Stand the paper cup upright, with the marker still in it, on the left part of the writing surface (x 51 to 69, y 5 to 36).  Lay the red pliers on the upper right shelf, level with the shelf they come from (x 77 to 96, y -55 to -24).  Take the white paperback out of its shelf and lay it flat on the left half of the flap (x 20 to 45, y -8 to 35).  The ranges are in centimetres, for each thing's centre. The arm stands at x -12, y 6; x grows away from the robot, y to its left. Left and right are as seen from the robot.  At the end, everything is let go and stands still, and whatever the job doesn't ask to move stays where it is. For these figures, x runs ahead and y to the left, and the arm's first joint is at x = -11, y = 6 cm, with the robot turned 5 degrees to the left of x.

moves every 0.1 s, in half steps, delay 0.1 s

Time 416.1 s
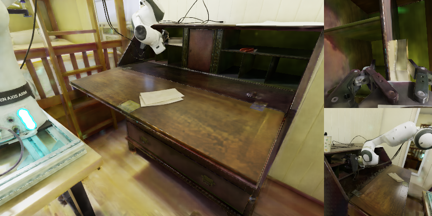C529 R507539548541527587527405517066e416458426

R473510477
R464510466
R464510466
R464510468
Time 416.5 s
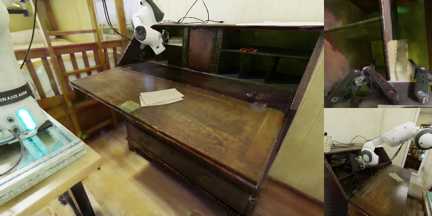C529 R507539547541527587528405516066e416458426

R468510470
R472510475
R473510477
R475510478
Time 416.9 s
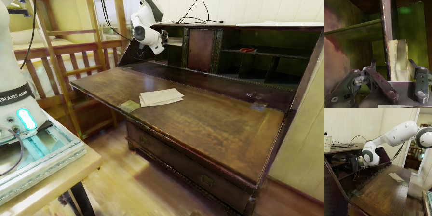C529 R505539546541527587528405516066e415456425

R477498479
R482484482
R496486491
R508488502
